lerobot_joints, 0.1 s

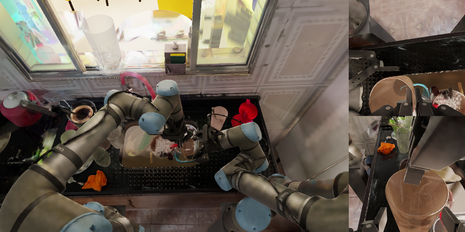R joints -56 -74 -154 -5 127 -38, 282 -82 291, 9 78 -62, 99 -11 1, 80. L joints -115 -87 -108 -85 77 162, 285 -45 335, -26 -13 -96, 10 98 -16, 7. Camera -115 -31 1179, 55 1 -84, -2 -100 -2
{"right_j1.pos": -55.7, "right_j2.pos": -74.0, "right_j3.pos": -153.7, "right_j4.pos": -4.8, "right_j5.pos": 126.6, "right_j6.pos": -37.7, "right_grip.pos": 92, "left_j1.pos": -115.5, "left_j2.pos": -86.6, "left_j3.pos": -108.0, "left_j4.pos": -84.7, "left_j5.pos": 76.7, "left_j6.pos": 162.0, "left_grip.pos": 8}

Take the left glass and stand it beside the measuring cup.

{"right_j1.pos": -55.2, "right_j2.pos": -74.6, "right_j3.pos": -153.8, "right_j4.pos": -3.9, "right_j5.pos": 126.3, "right_j6.pos": -37.2, "right_grip.pos": 91, "left_j1.pos": -115.5, "left_j2.pos": -86.6, "left_j3.pos": -108.0, "left_j4.pos": -84.7, "left_j5.pos": 76.7, "left_j6.pos": 162.0, "left_grip.pos": 0}
